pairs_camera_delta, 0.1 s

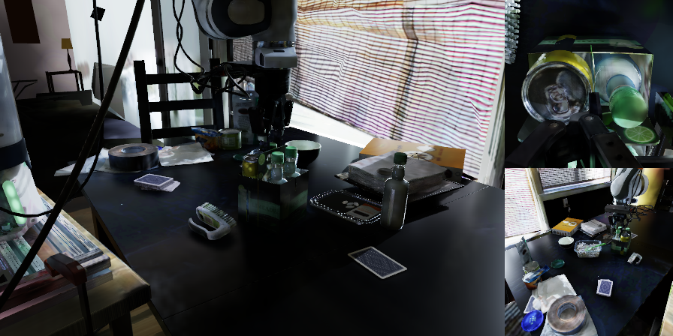R 40 -53 832, -1 94 33, 59 -26 76, 44. Camera 391, 0 -94 -33

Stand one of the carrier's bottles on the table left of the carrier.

position x=+0 y=+0 z=+0 grip=-3
